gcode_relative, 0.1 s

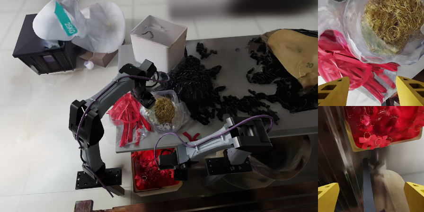R 21 -74 -3, 11 0 -99, 99 -11 11, 83. L 305 66 168, 14 -10 -99, -76 -65 -4, 58. Camera -186 32 915, 52 -4 -85, -9 -100 -1

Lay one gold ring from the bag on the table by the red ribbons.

T1 G91 G1 X0.6 Y3.2 Z-14.7 A-0.4 B0.5 C1.5 S82.6
T2 G91 G1 X0.4 Y-6.9 Z-3.0 A0.1 B0.4 C-1.2 S50.9
